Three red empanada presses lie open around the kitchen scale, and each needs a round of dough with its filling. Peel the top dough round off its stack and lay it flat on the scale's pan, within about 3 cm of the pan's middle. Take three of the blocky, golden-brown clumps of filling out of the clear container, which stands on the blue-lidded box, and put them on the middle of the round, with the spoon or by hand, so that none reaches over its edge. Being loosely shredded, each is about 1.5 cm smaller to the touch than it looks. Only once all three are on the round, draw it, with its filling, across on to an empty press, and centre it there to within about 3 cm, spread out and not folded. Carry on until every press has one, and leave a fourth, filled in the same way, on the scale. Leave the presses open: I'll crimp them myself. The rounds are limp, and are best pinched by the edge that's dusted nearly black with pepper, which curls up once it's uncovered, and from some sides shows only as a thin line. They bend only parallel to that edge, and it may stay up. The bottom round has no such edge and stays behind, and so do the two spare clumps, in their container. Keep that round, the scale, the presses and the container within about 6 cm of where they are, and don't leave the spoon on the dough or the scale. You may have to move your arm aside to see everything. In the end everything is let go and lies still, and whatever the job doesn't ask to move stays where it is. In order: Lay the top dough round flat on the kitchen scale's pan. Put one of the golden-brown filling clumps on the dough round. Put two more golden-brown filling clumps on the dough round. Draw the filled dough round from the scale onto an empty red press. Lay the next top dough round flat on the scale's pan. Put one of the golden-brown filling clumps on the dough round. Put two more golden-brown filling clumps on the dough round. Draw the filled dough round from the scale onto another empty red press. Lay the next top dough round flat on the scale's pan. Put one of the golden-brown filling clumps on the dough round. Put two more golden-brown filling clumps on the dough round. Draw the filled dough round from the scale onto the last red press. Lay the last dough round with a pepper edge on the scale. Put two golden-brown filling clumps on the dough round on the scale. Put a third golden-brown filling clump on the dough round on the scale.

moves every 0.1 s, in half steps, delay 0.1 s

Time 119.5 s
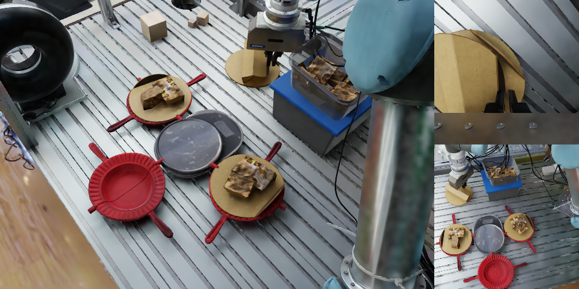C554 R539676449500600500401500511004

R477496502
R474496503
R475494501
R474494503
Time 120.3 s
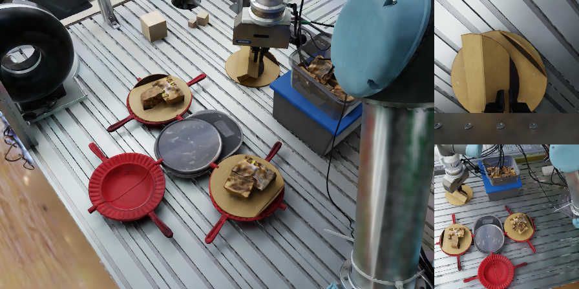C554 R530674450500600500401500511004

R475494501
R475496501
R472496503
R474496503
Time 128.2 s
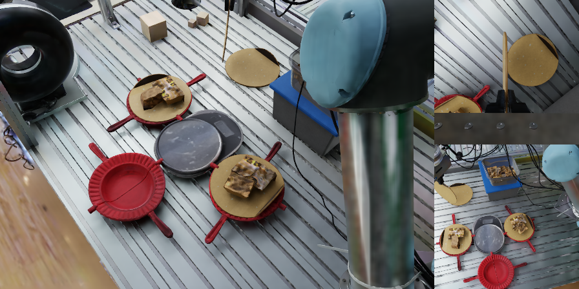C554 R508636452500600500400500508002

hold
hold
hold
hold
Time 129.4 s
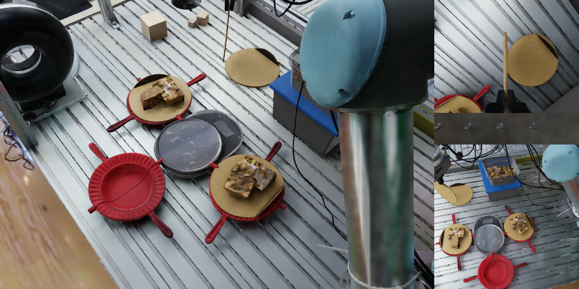C554 R508636452500600500400500508002

hold
hold
hold
hold
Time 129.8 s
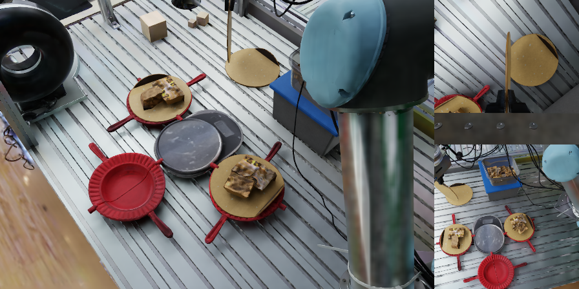C554 R508636452500600500400500508002

hold
hold
hold
hold
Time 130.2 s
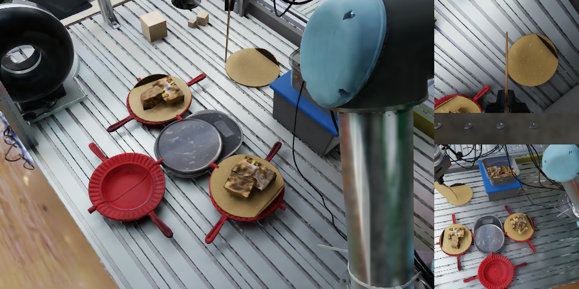C554 R508636452500600500400500508002

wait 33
R496498486500494500498
R488490455500482500498
R479480407500462500498
R473472361500446500498
R476476329500434500498
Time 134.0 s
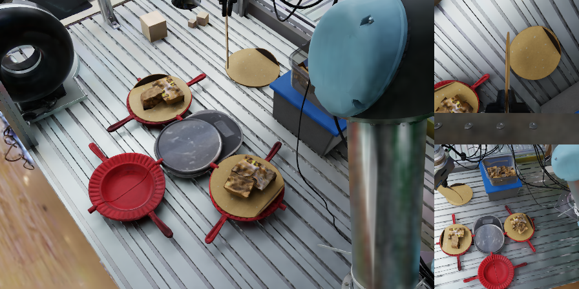C554 R506634442500600499400500493002

R485486313502430501498
R495496312502432501498
R505504327502438501498
R509508359500450500498
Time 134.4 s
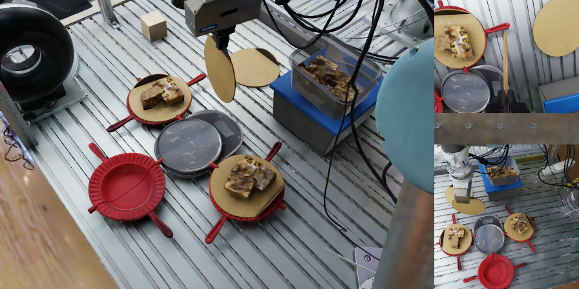C554 R504632409500600500412500452002

R509508409500466500498
R503504459500486500498
R501500490
hold
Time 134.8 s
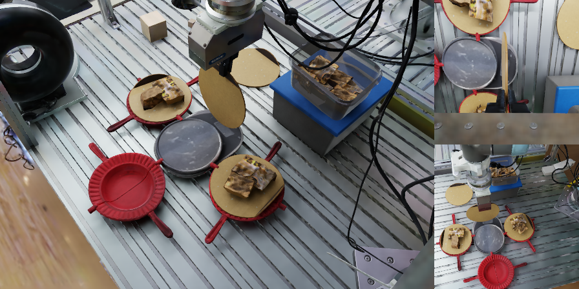C554 R505634394500600500423500436002

hold
hold
hold
hold
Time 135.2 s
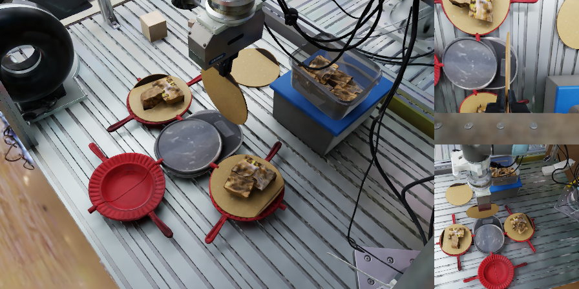C554 R505634394500600500423500436002

hold
hold
hold
hold
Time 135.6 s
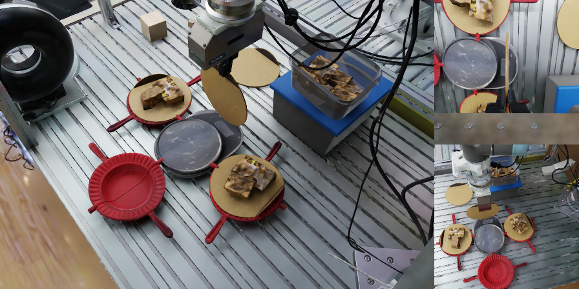C554 R505634393500600500423500436002

hold
hold
hold
R492506491
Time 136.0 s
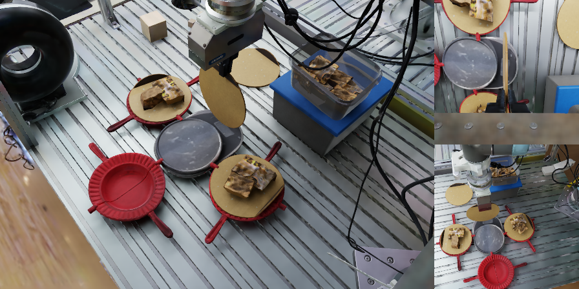C554 R505634393500600500423500436002

R482510484
R480510484
R479508486
R480510484
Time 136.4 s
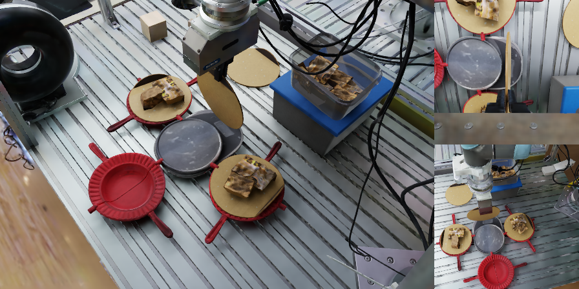C554 R502635391500600500423500436002

R480510484
R480512484
R478512483
R479512486
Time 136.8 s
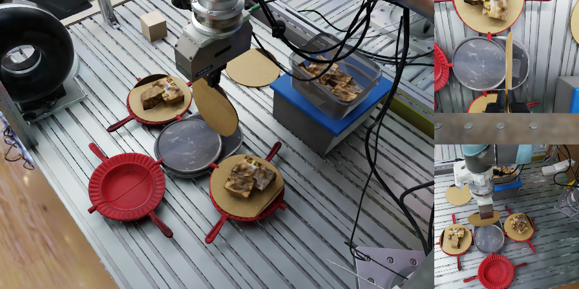C554 R499636388500600500423500436002

R481514486
R479516486
R480516484
R481516486
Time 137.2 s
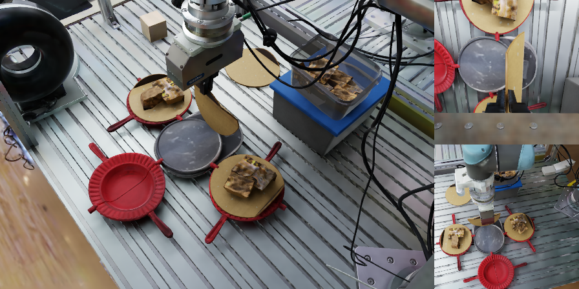C554 R495639384500600500423500436002

R481518486
R483518487
R483518487
R483520487
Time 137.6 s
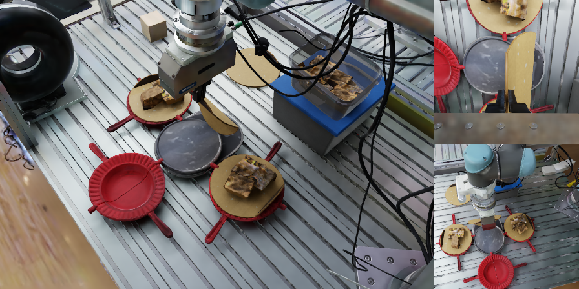C554 R492641382500600500423500436002

R483520487
R483522487
R483522487
R484522489
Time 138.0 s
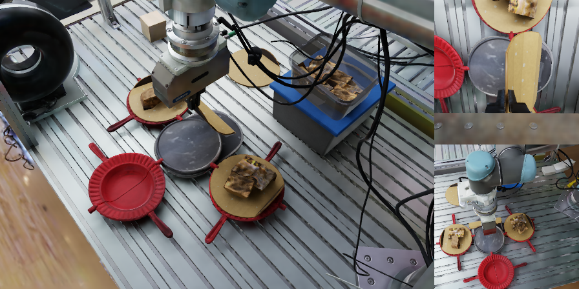C554 R489645379500600500423500436002

R484522489
R484524489
R484522489
R486524490
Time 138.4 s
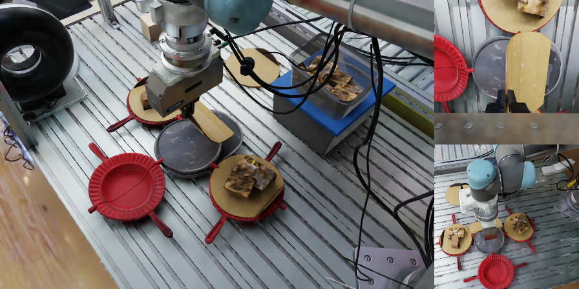C554 R486648377500600500423500436002

R484526489
R486524490
R486524490
R486524490
